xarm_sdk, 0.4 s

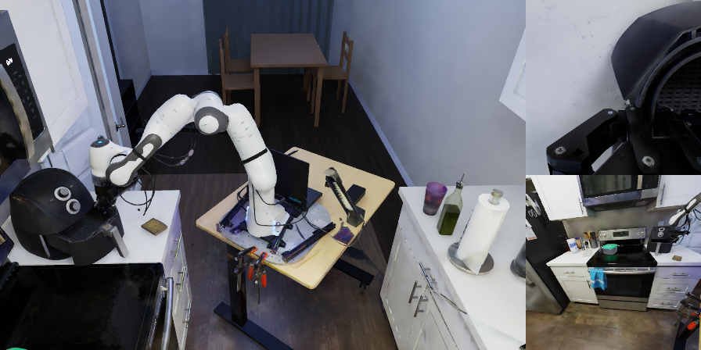R 442 -490 90, 9 -9 -99, 97 22 7, 13. Camera 1107 802 1160, -67 -48 -56, -58 81 0
arm.set_servo_cartesian([441.9, -490.4, 89.6, 176.0, 5.9, 102.1])
arm.set_gripper_position(127)

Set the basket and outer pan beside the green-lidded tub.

arm.set_servo_cartesian([446.2, -487.8, 110.7, 169.9, 2.9, 102.3])
arm.set_gripper_position(0)
